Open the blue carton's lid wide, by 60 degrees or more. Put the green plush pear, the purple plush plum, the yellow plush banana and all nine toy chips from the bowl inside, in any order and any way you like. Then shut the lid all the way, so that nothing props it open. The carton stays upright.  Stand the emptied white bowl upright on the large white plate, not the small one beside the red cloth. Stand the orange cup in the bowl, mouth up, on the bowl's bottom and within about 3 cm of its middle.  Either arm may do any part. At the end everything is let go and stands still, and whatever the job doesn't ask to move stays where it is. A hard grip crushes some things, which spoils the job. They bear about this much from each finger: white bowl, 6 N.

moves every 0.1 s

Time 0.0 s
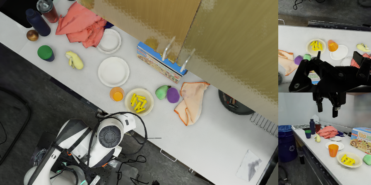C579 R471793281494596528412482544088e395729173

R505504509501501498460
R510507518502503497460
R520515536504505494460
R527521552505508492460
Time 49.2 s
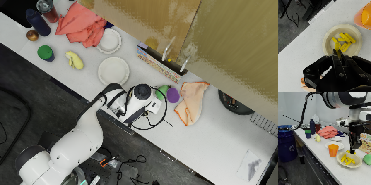C579 R503841300500600499470500596009e423725226

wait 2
R504495508503497496491
R508490516505495493491
R515482530509490487491
R519475540512487483491
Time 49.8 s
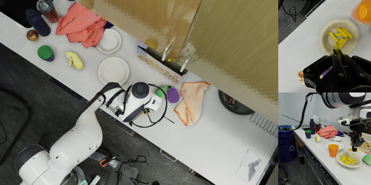C579 R506839306507600504466499594009e423725227

R521471546514484480491
R521468548514482478491
R521466548514482478491
R520467547514482478491
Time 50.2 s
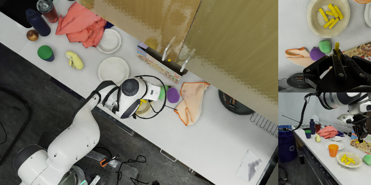C579 R514829321527594520452495588009e423725228

R521468547514481478491
R522470548514481478491
R527474553514482477491
R532476559513483477491
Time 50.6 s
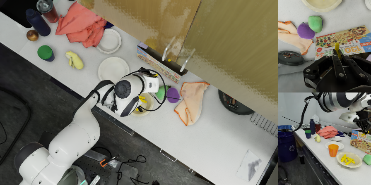C579 R521819336542582539437495578009e424727231

R541483568511486480491
R548490575510489483491
R555499578508493487491
R561507579507496491491
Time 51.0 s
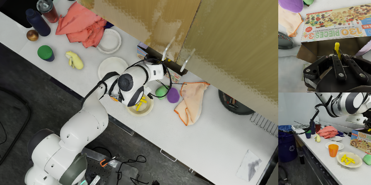C579 R532816356550571550430499571009e431734243

R556524569503498496491
R550538559500498500491
R537553541493498506491
R527559528488499512491
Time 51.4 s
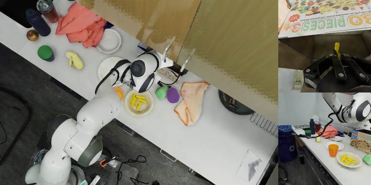C579 R543828370548574547429501571009e442749256

R519556518486499515491
R514552514486498516491
R511546511489498514491
R510544510491498512491
